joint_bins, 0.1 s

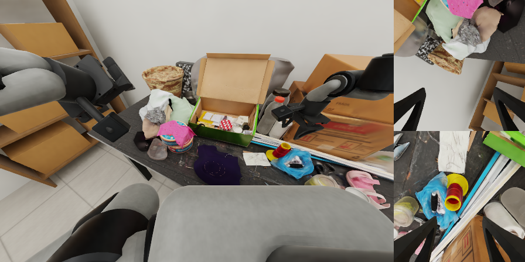R joints -104 85 -97 -119 9 16 -75, 355 -291 162, -1 0 -100, 99 11 -1, 61. L joints 47 70 128 -139 27 -37 -86, 325 267 325, 79 0 -61, -35 82 -45, 89. Torso joints 474. Base. Camera 63 60 463, 70 1 -71, 0 -100 -1

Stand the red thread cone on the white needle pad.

128 129 126 127 128 130 130 177 128 128 128 128 128 128 128 253 128 128 128 128
